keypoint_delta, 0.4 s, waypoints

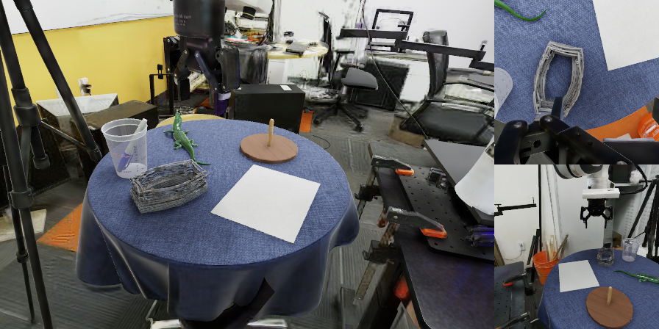R -68 177 478, 0 100 0, 75 0 -66, 88. Camera 378, 3 52 86, 100 -6 0

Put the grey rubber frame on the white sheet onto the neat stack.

done
